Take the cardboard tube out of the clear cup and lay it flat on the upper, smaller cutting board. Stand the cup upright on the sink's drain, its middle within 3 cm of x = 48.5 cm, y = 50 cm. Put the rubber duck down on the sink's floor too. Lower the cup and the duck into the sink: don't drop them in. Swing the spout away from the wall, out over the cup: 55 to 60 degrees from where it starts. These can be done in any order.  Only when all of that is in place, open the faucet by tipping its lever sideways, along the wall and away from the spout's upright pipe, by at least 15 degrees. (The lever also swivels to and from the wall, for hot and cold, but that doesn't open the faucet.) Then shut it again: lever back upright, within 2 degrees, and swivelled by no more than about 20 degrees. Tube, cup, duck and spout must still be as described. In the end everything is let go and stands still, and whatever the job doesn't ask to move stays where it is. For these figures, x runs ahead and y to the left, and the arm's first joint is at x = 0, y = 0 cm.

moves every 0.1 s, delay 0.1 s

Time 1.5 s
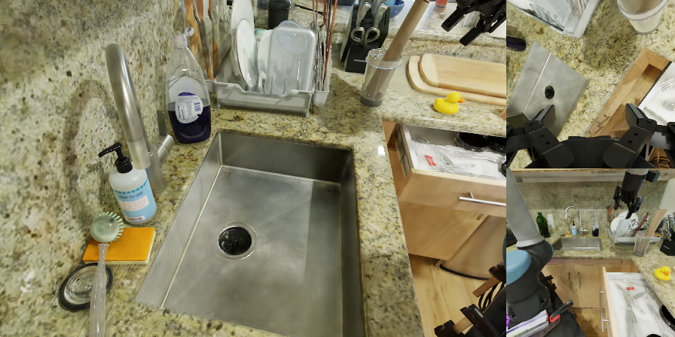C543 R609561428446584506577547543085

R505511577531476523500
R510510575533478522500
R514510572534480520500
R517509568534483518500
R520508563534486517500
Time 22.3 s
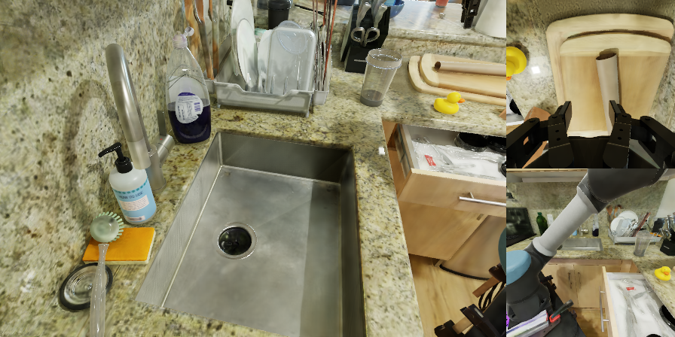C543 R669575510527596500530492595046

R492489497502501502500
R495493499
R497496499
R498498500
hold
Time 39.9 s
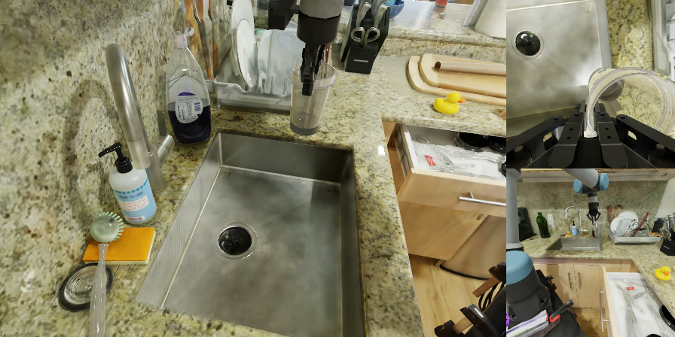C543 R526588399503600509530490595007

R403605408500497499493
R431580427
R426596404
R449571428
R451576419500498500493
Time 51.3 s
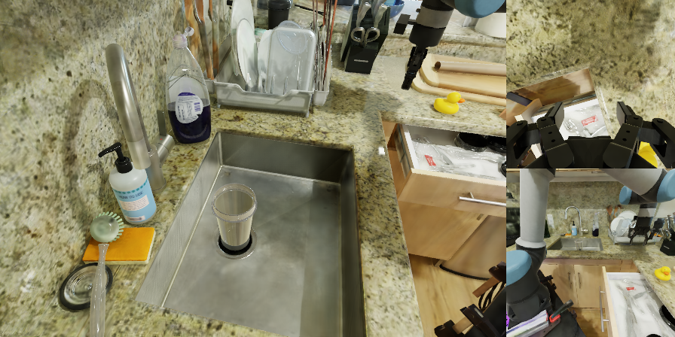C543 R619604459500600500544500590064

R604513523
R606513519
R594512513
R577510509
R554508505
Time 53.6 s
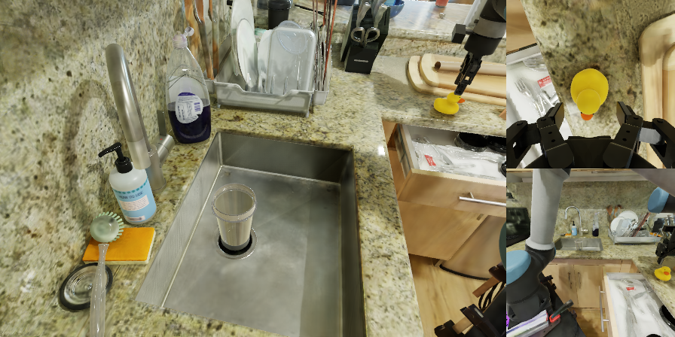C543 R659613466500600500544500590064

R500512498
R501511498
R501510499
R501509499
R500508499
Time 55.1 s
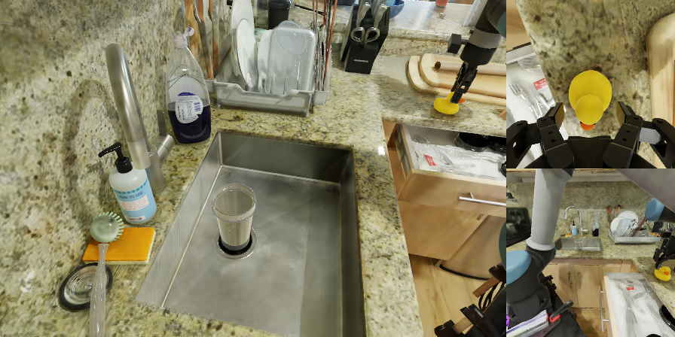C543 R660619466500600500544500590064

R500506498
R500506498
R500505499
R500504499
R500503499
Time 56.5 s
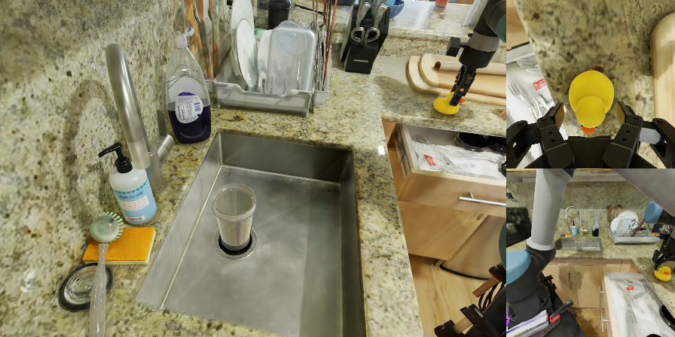C543 R660621465500600500544500590064

R500499500500500500460
hold
R500500500500500500460
R500500500500500500460
R500499500500500500475
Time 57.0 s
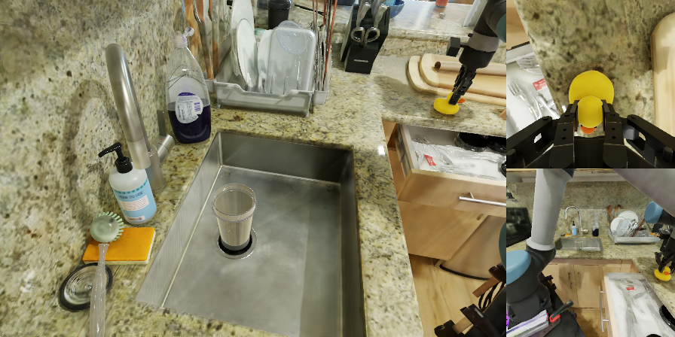C543 R660621465500600500544500590024

R500499500500500500476
R500500500500500500479
R500500500500500500479
R500500500500500500479
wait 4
R499486499
R498473498
R488455489500499500490
R478440481500498500490
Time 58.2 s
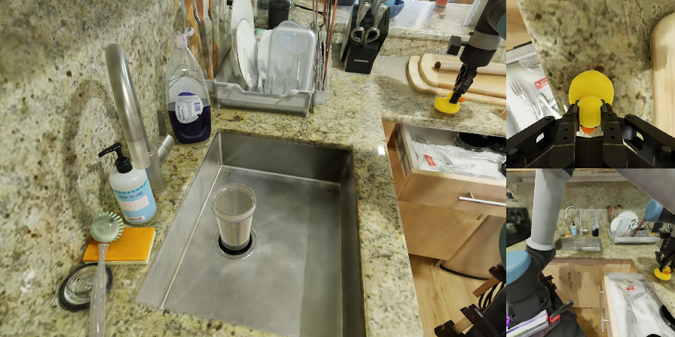C543 R659617465500600499544500590021

R466433472501496500490
R457429464501495500490
R464445471501496500490
R461446467501496500490
R459446465500496500490
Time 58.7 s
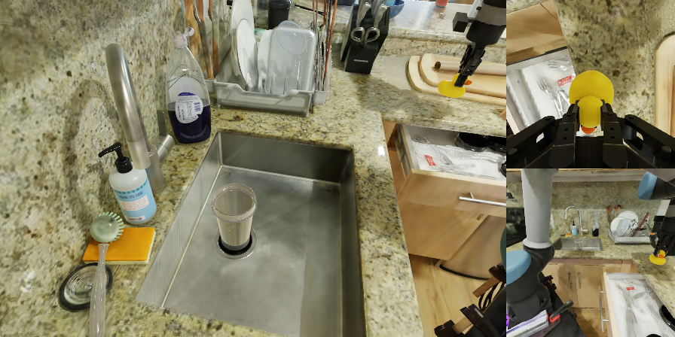C543 R650599456500600500541500591021

R454442460500496500490
R450437457500495500490
R460450466500496500490
R459448465501496500490
R458446464501496500490
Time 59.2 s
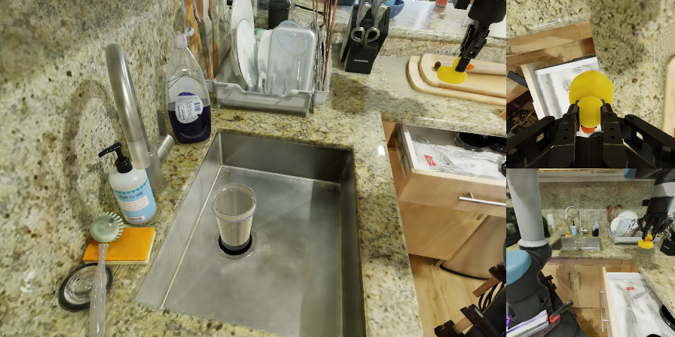C543 R637583445500600499537501593021

R454441461501496500490
R450436457501495500490
R461449467501496500490
R473464476
R484478486
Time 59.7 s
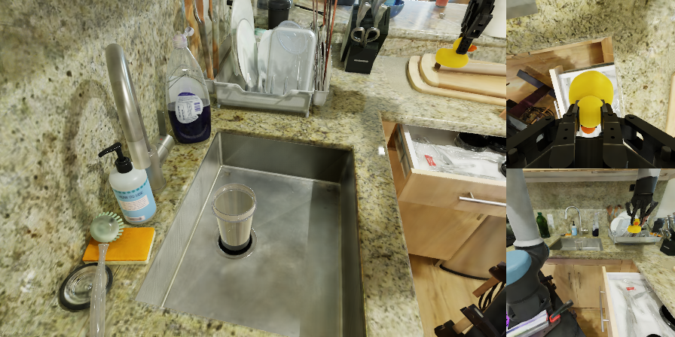C543 R624567434500600499533501595021

R492488493
R495493497
R497496499
R498497500
hold
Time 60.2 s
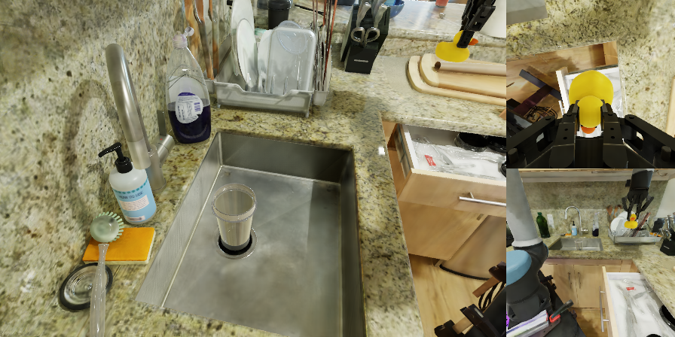C543 R622564432500600500532500595021

hold
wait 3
R495505501
R478517502500499500490
R453535502500497500490
R421558497499495500490
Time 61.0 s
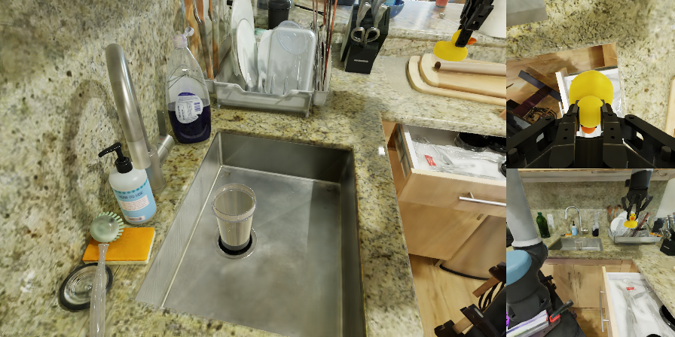C543 R619565433500600501531499595021

R389581488499493500490
R405570487499494500490
R385585471499492500490
R414565474499494500490
R393583454499492500490
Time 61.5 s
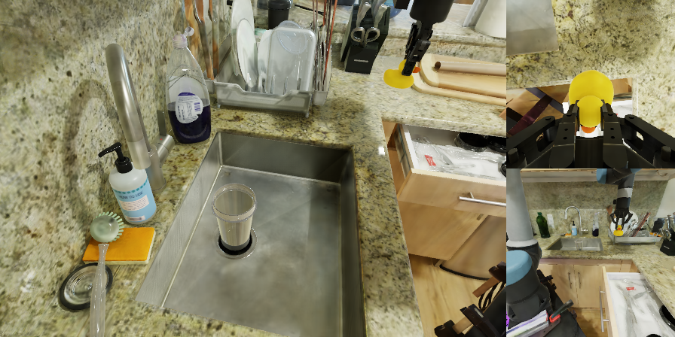C543 R590586429500600501525500597021

R418565461499494500490
R396584436499493500490
R421566447499494499490
R403585419499493499490
R427566434499494499490
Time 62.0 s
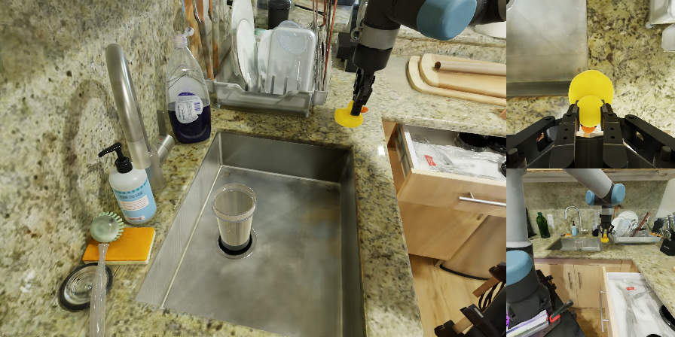C543 R562607414500600500518500598021

R415583406500493499490
R438564425500494500490
R431578398500493500490
R451560420499494500490
R448571397499493499490
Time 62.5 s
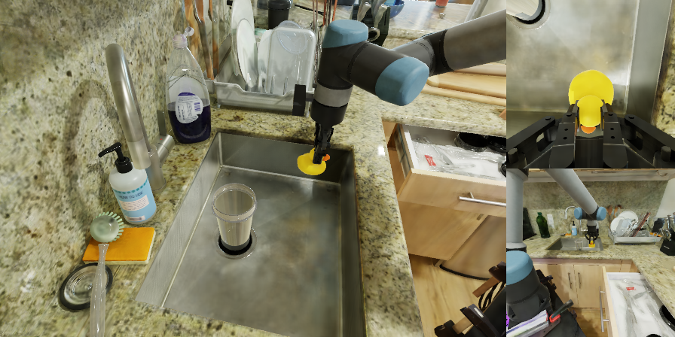C543 R539628389499600501511499599021

R464554420499495499490
R465562403499494499490
R470563397500494499490
R476561398500494499490
R484550414500495499490
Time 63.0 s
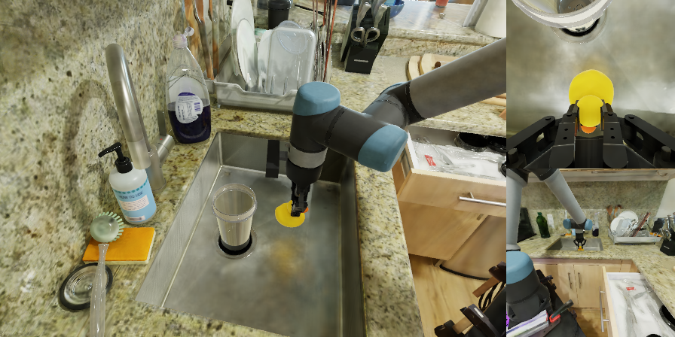C543 R527645361499600500505500600021

R492535440500497499490
R497522464
R500513481
R501508490
R502506495
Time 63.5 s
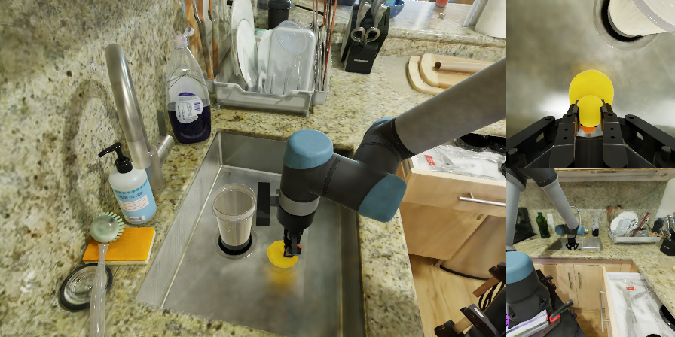C543 R524653347500600501503500600021

R503505497
R503504498
R502503499
hold
hold
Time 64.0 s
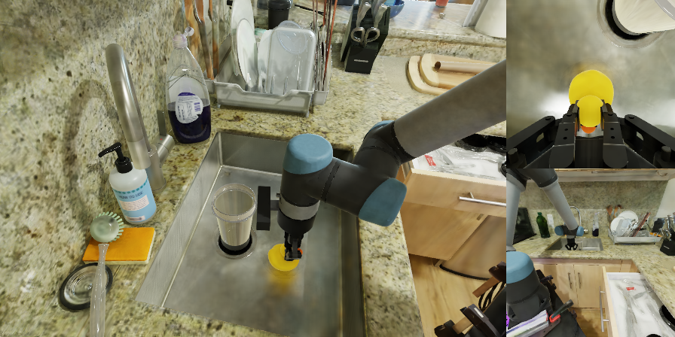C543 R525654346500600500503500600021

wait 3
R500501501
R500503501
R500504501
R500505501
R500506500
R500506500
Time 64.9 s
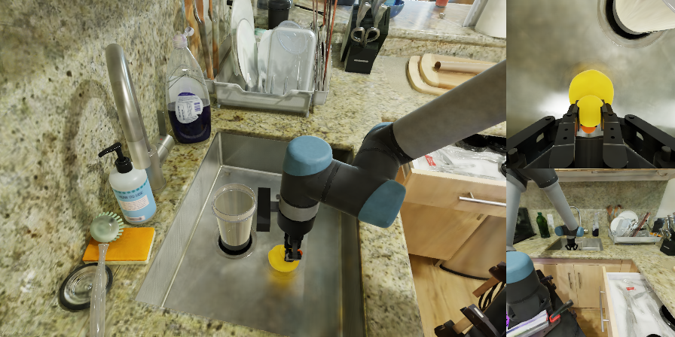C543 R525655346500600500503500600021

R500506500
R500505500
R500505500
R500504500
R500504500
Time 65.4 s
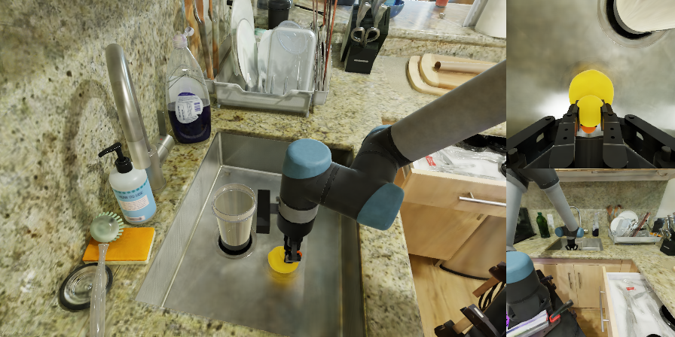C543 R525657346500600500503500600021

R500504500
R500505500
R500505500
R500505500
R500505500
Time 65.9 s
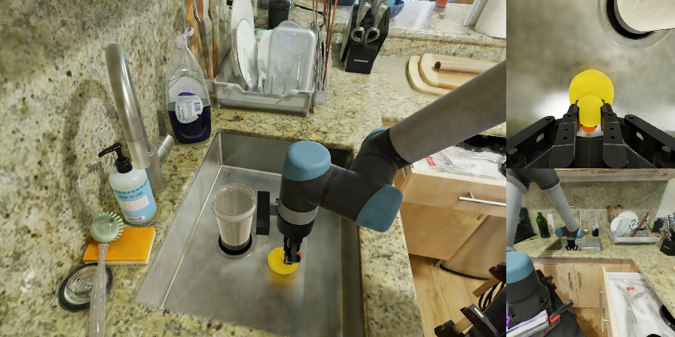C543 R525658346500600500503500600021

R500504500
R500503500
hold
hold
hold
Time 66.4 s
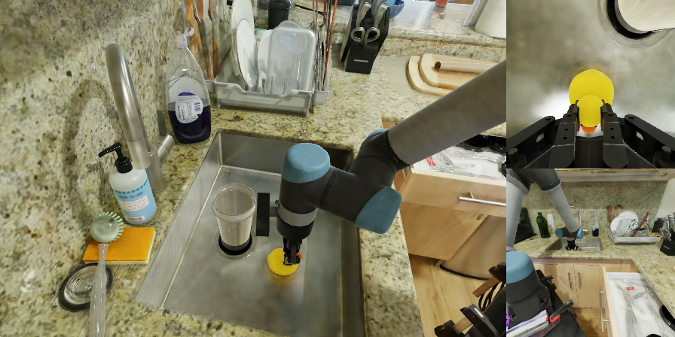C543 R525659346500600500503500600021

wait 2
R501500500500500500533
R500500500500500500533
R500500500500500500533
R500499500500500500533
R500499500500500500529
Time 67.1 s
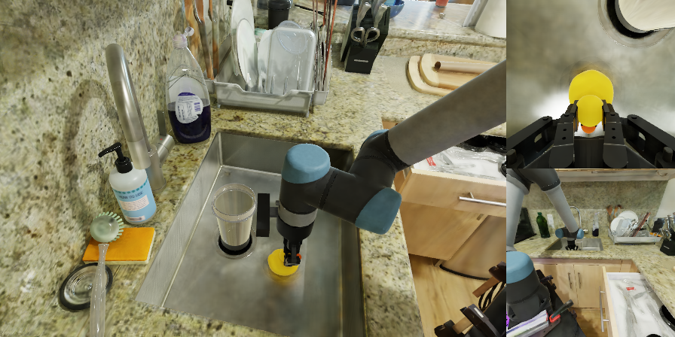C543 R525659346500600500503500600040

R500499500500500500514
hold
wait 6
R499485501500500502500
R499471501501501504500
R499448501502502507500
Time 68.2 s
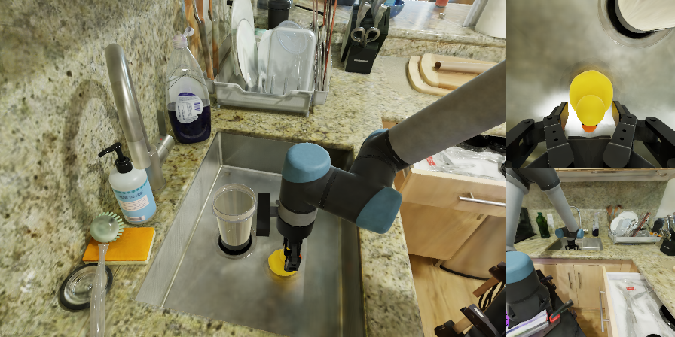C543 R525657346500600500503500600054

R500430501503503510500
R498417500503505512500
R497409499504505514500
R497429499503504511500
R489428496504506514500
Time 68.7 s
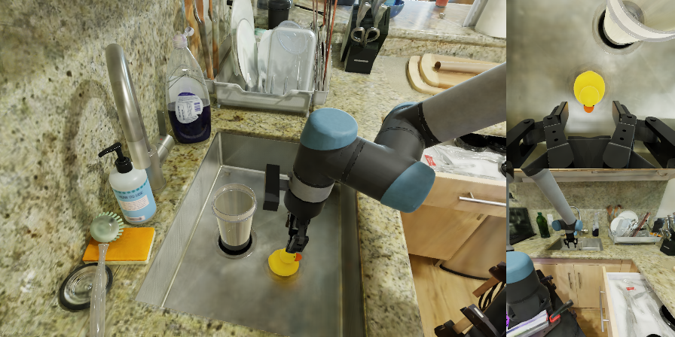C543 R524635346488599504507497600054

R482427494505507517500
R470426490506509522500
R460426486507510526500
R452431483508510529500
R447435481508511530500
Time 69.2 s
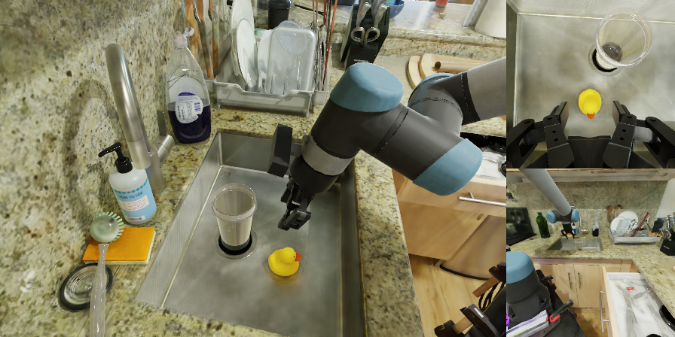C543 R516613344469594512516493598054

R444439480508511531494
R442442480508511531494
R441442480509511531492
R440443480509511531490
R440444480509511531495
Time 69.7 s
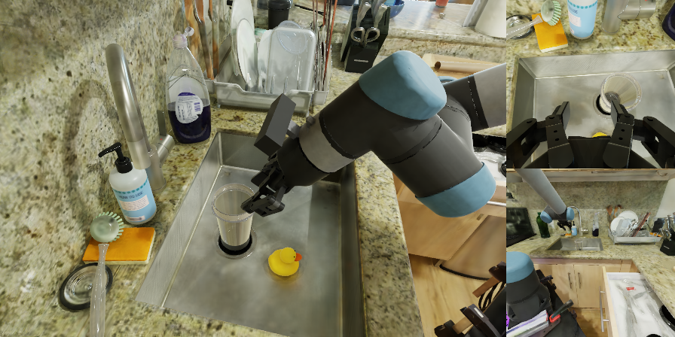C543 R499595338443578525530492595048

R440444480509511532500
R440445480508511532500
R441445479508512532500
R441445479508512532500
R441445479508512531500
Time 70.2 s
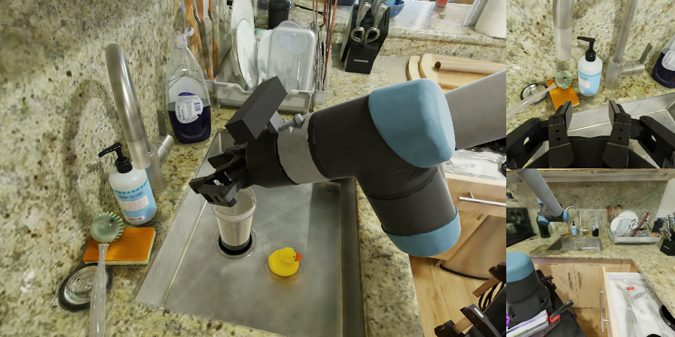C543 R481578332425553539543495590045

R455459484506509524500
R470473488504506516500
R483486493502503509500
R491494496501501504500
R495499498
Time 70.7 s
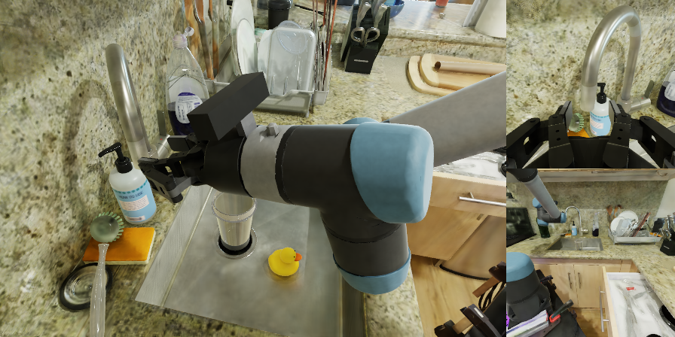C543 R471567329419535547550500587045

R497501499
R498502499
R499502500
hold
hold
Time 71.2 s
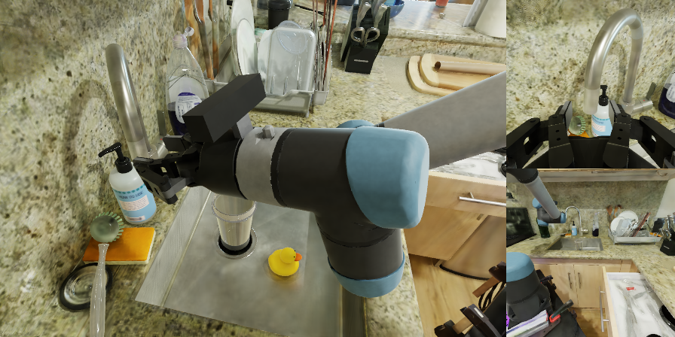C543 R470568328419535547550500587045

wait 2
R497501502
R494503504
R492504506
R490505507
R490505507
R490505507
R491504507
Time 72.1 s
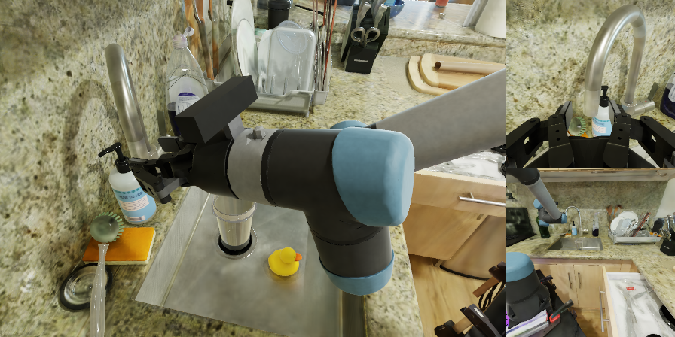C543 R467569330419535547550500587045

R491504507
R492503506
R493503506
R494503505
R495503505
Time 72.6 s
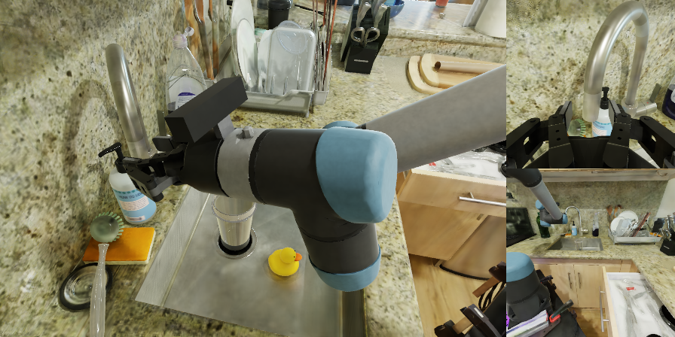C543 R465570331419535547550500587045

R495502504
R495502504
R496502504
R496502504
R496502504
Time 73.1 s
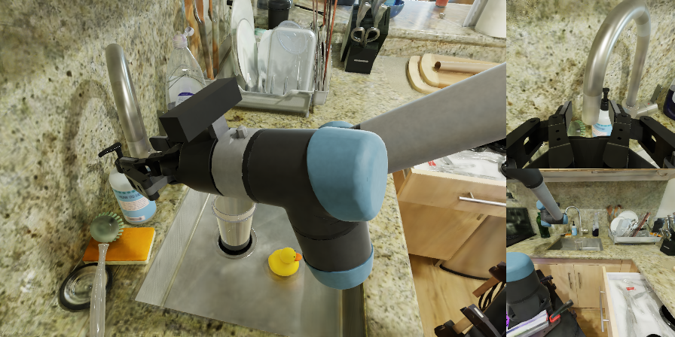C543 R463571332419535547550500587045

R496502503
R496502503
R497502503
R497502503
R497501504
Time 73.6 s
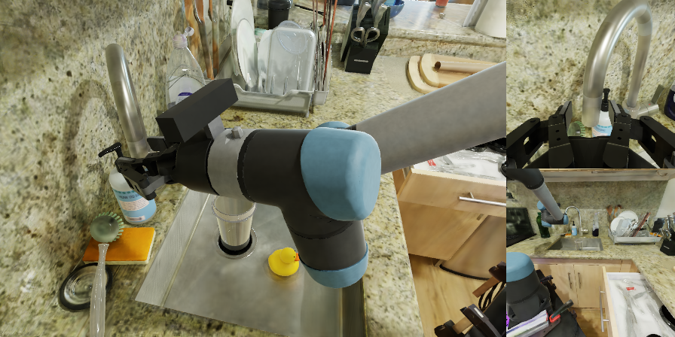C543 R462571332419535547550500587045

R497501504
R497501504
R497501503
R498501502
R499501502
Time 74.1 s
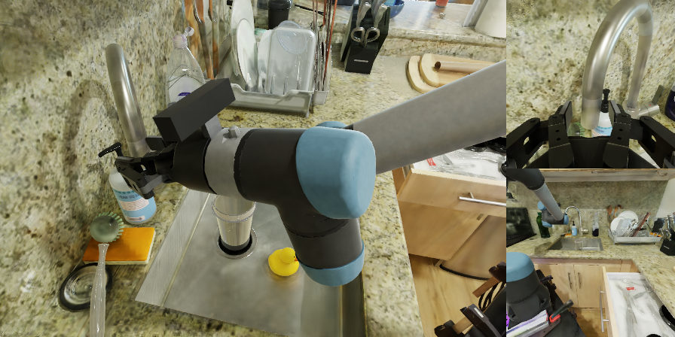C543 R462571333419535547550500587045

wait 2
R504500505
R509500508500498500500
R514500510
R516499511500497501500
R518498511500496501500
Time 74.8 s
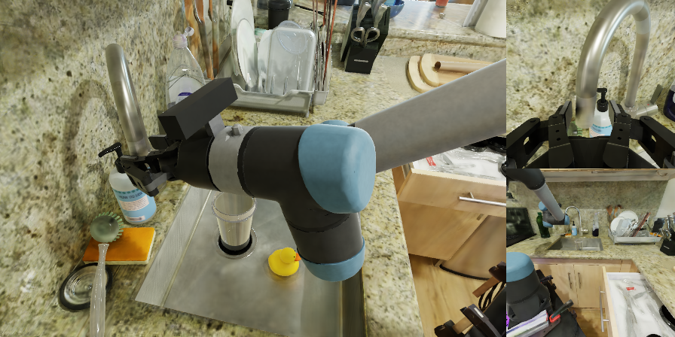C543 R463572335418535546549500587045

R519497512500496501500
R520497514500496501500
R521497515500495500500
R522497515500495500500
R522497515501495500500
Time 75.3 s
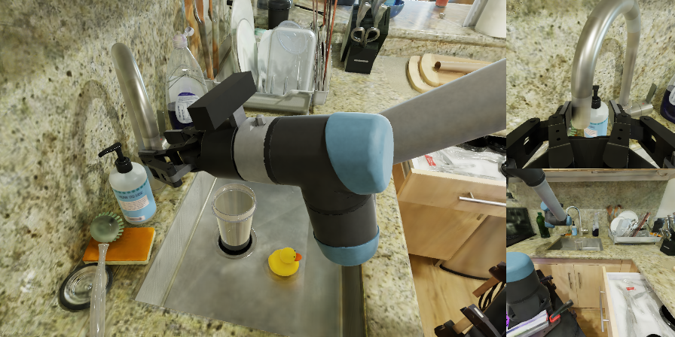C543 R468572339416535541544500590045

R521497515501496501500
R520497516501496501500
R520497517500495501500
R519497517500495501500
R519497518500495500500
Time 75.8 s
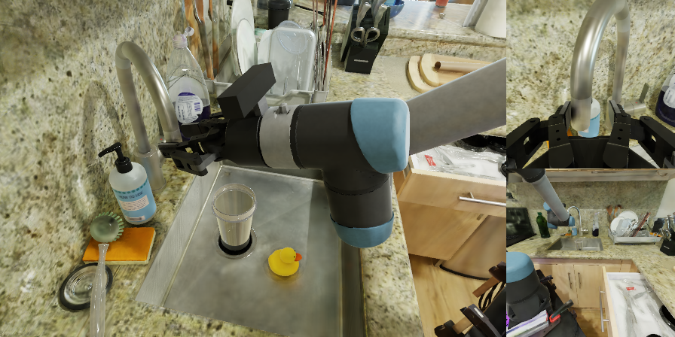C543 R474572344414535537540500592045

R519497518500495500500
R519497518500495500500
R518497517500495500500
R517497518500495501500
R516497519500495501500
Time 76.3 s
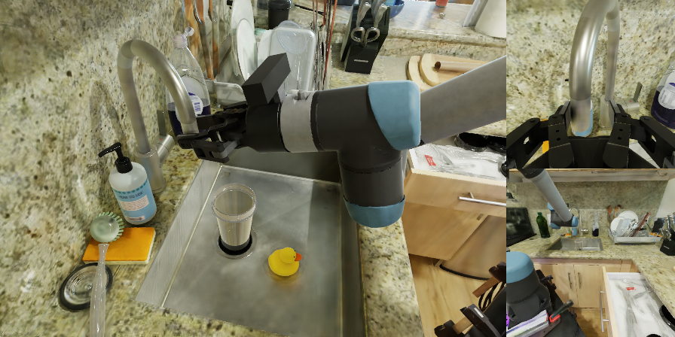C543 R479572349412535532534500594045

R515497520501495501500
R515497521501494501500
R514497521501494500500
R514497520500495500500
R513497519500495500500
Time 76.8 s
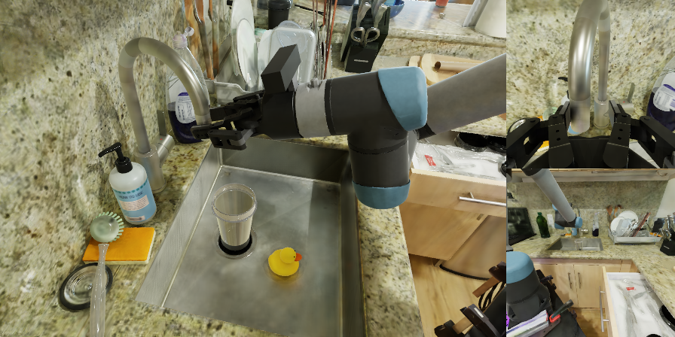C543 R483572355410535527529500596045

R511497515500496500500
R509497514500496501500
R508497513500497501500
R507497513500497501500
R506497512
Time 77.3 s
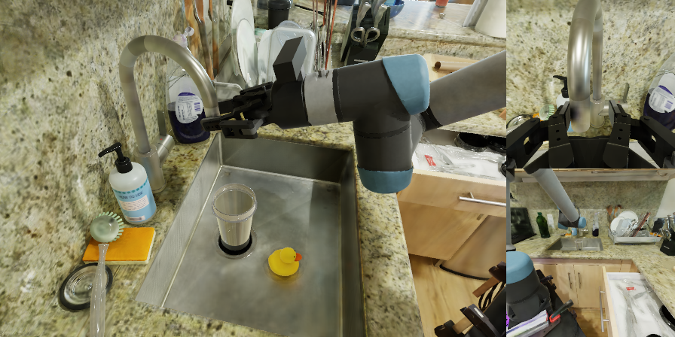C543 R485572360409535523525501597045

R506498512500497500500
R505498511
R505498510
R504498509501498500500
R504497508
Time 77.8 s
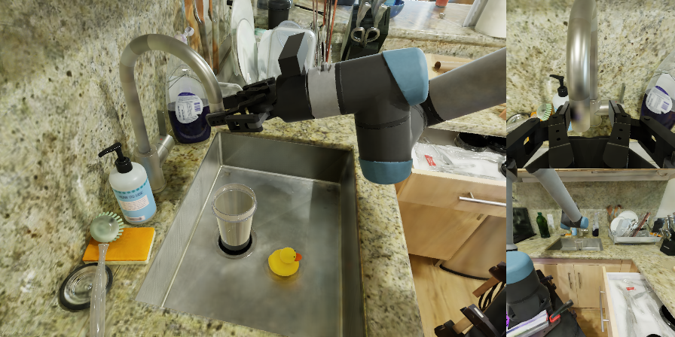C543 R486572363409535521522501598045

R504497507501498500500
R503497507
R503497506
R503497506500498501500
R502497505
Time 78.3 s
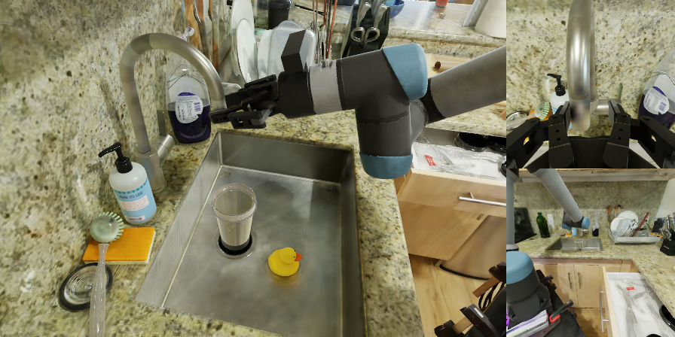C543 R487572365408535519520500598045

R502497505
R502497504
R502498504
R502498504
R502498504
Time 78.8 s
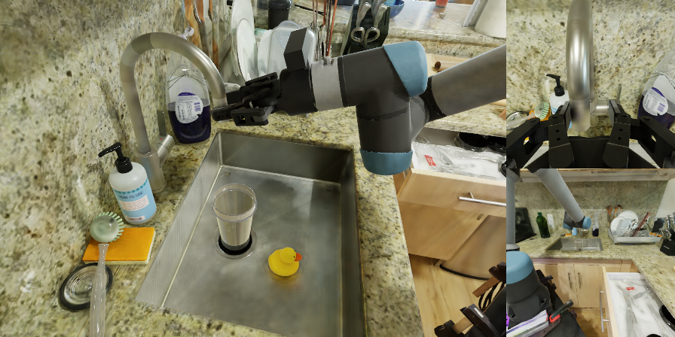C543 R488572367408534518519501598045

R501498504500499500500
R501498504
R501498504
R502498504
R502499504
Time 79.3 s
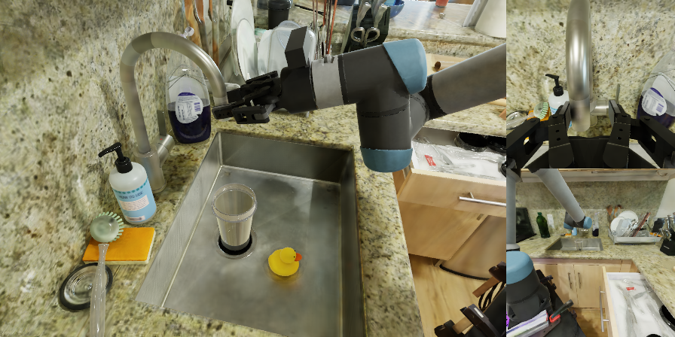C543 R488572368408535517518501598045

R501499503
R501498502
R501498501
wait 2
R506494498
R511489496
R520481493
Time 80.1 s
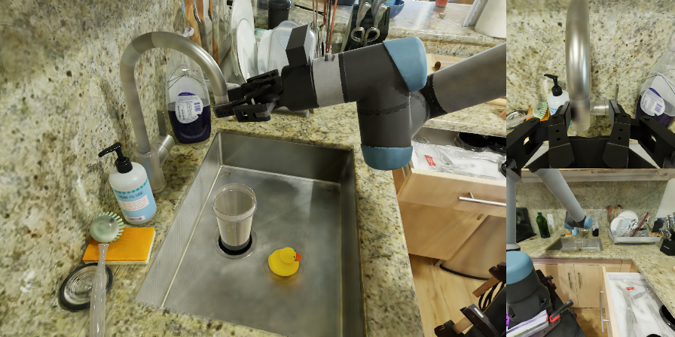C543 R489571369408534517518501598045

R527475490
R531468498500499499494
R533462507500499499494
R530458526500499498488
R527455542500500497488
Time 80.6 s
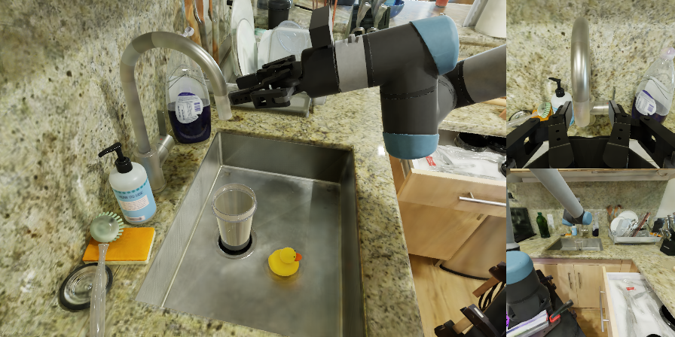C543 R497562369408535517518500598042

R524453554499500496486
R522451562499500496489
R516461549499500497492
R511472534500500498495
R506483519
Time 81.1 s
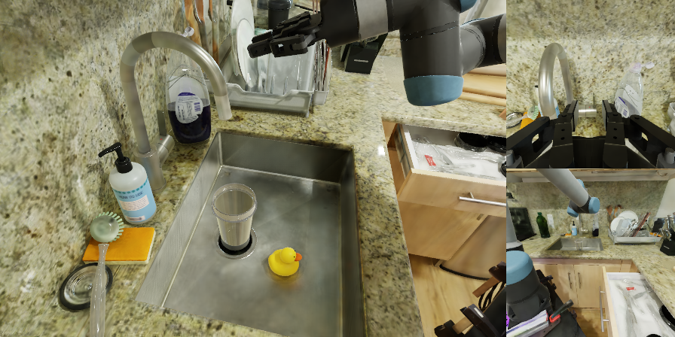C543 R503550385409539517518500598028

R503491508
R501495503
R501497500
R500498499
hold
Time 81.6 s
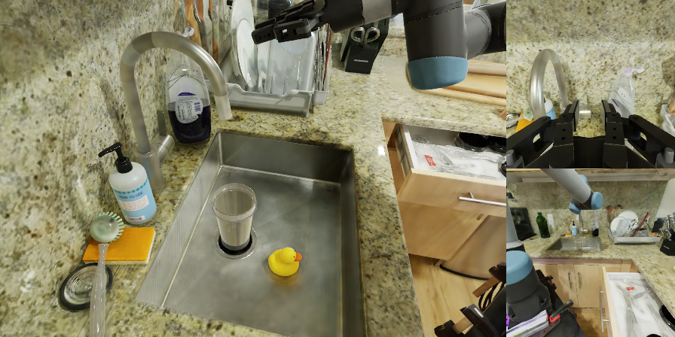C543 R504548387409539517518500598028

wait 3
R494504502
R479514509
R457530517
R432552524
R410574526
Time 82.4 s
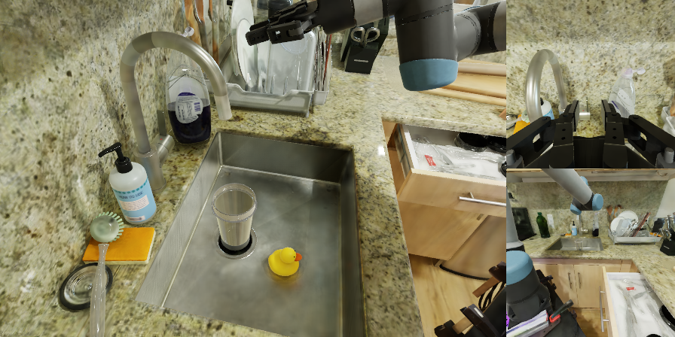C543 R498551389409539517518500598028

R424565520
R416581516
R413593509
R431577505
R430585499
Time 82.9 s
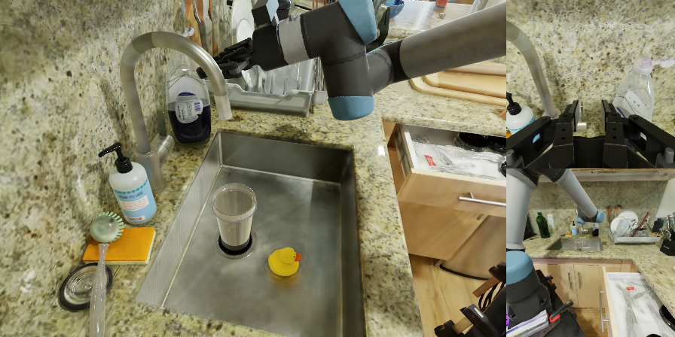C543 R472573395409539517518500598028

R437582495
R448572493
R463554494
R478536495
R488521497
